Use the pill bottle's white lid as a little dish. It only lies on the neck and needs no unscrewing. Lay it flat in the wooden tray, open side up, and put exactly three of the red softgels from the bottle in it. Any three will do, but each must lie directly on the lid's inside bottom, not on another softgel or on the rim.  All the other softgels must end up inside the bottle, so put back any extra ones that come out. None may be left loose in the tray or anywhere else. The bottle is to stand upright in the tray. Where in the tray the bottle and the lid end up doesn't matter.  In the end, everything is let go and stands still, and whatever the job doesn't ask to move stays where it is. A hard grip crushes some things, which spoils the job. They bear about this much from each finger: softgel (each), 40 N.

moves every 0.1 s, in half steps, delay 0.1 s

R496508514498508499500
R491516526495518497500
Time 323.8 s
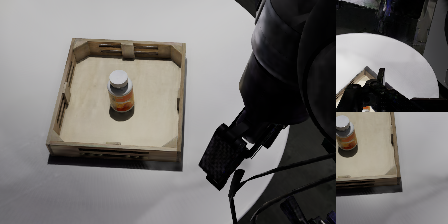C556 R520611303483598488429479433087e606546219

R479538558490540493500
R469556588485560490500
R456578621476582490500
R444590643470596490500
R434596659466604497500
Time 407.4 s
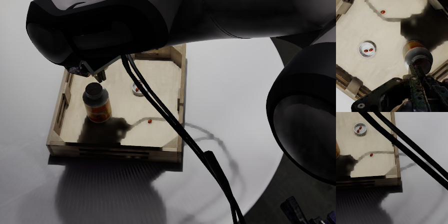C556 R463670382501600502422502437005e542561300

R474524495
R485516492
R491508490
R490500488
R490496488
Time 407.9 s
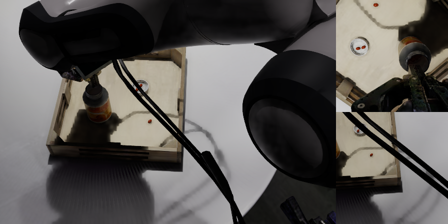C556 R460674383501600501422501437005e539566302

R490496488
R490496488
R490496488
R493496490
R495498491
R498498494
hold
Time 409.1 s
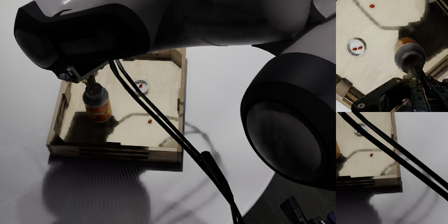C556 R459674382501600500422501438005e539566302

hold
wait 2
R500500500500500500519
R500500500500500500519
R500500500500500500519
R500500500500498500507
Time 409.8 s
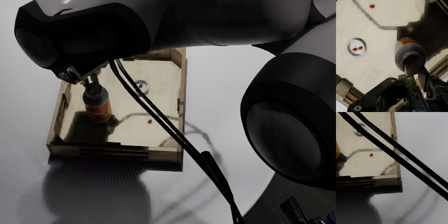C556 R459674382501600500422501438024e539566302

R504496499500504500500
R508494498500508500500
R526490495500534500500
R543486490500558500500
R575486478500598500500
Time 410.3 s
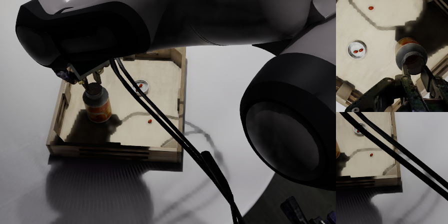C556 R461674382500600499415500448024e539564301

R603486466502626499500
R619500457504640499500
R627512449504642499500
R616542447504624499500
R606566448502608499500
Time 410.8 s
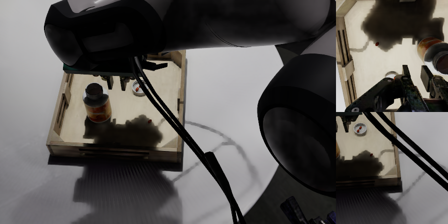C556 R477676380501600499404501528024e541559297

R583588455502582501500
R568598461502562501500
R547588468504542501500
R533576476504528501500
R518556482502518501500
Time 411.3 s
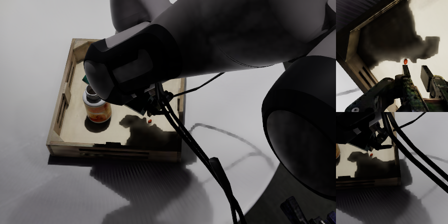C556 R489693376501600499422501562024e542558296

R511540486502510501500
R507524490502506501500
R505514490502506501500
R504510491
R504506491
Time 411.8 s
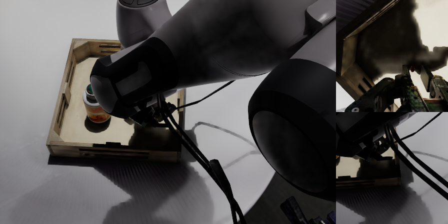C556 R490698375501600498424502565024e540561297

R504506493
R504506493
R504506493
R504506493
R505506490
R505504490
R504500491
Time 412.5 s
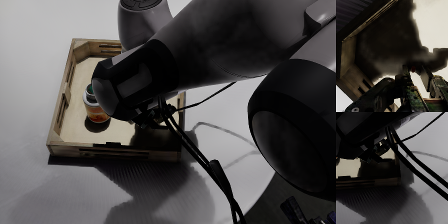C556 R490699375500600499425500566024e540560297

R500496494
R500496494
R500496494
R501496496
R501496496
R501496496
R501496496
R501496498
R502496499
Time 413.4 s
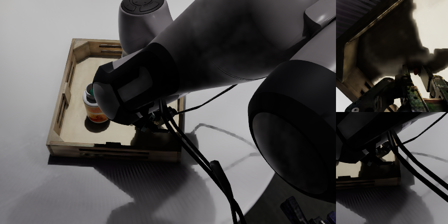C556 R490699374500600499425500566024e540560297

R501496502
R501496502
hold
hold
hold
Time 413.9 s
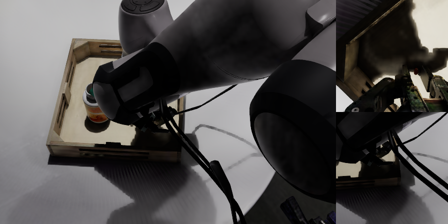C556 R490699374500600500425500566024e540560297

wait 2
R500500500499500498476
R500500500499500498476
R500500500500500500477
R500500500500498500493
R500500500499498498495
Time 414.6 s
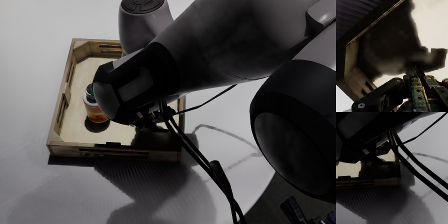C556 R490699374500600500425500566005e540560296

R500500500499498498495
R502494501500500500495
R501488502
R499476511
R497466520
R491462542
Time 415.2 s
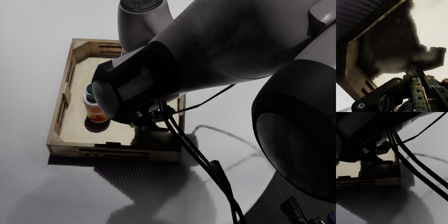C556 R490696374500600499425500566005e541559297

R488462566
R481474593
R477486613
R475508614
R474528610
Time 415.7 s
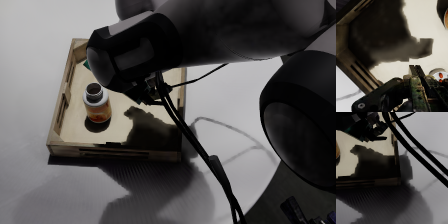C556 R487687387499600499427500568005e541562299

R477544586501494496495
R480550566501492496495
R484546546501492498495
R489538534501492498495
R493526527501492498495
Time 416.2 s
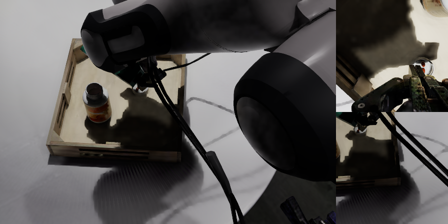C556 R485692393500600499427501568005e539568304

R495520524502492499495
R494516523502492499495
R496516522500494500495
R496516522500494500495
R496516522500494500495
R495516518
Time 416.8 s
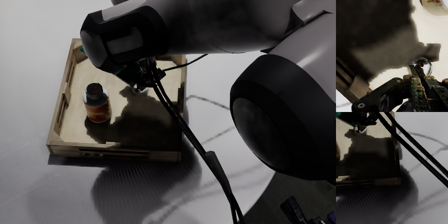C556 R485693395500600500426500567005e539570305

R496514514
R495510506
R496504501
R497498497
R497494497
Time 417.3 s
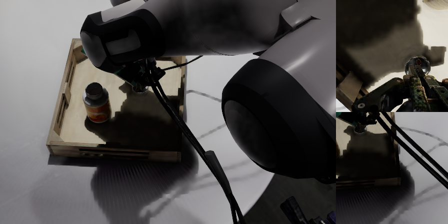C556 R485695397501600500425501566005e538572307

R498494494
R500494494
R500496494
R503496495
R503496495
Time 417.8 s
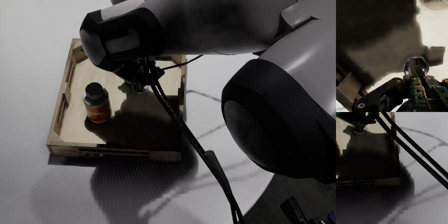C556 R484695397500600499425500566005e538572307

R503496495
R503496495
R502496493500500500514
R500496494500500500512
R500496494500500500512
R502498493
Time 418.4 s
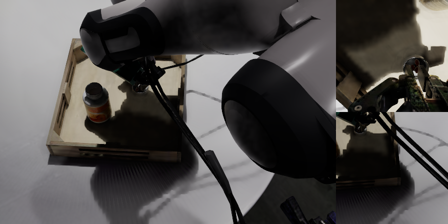C556 R484695397500600499425500566017e538572307

R502490493
R503482495
R501454496501500498518
R499428496501500498518
R498392492502500499518
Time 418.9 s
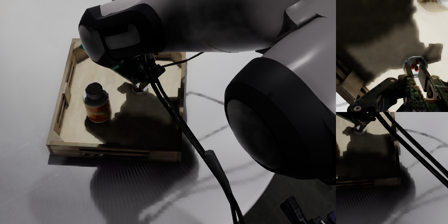C556 R484690396500600499425500566030e539569305

R495366489502500499505
R497362488502500499536
R499368488501502498535
R500402492501502498534
R501434498503502495521
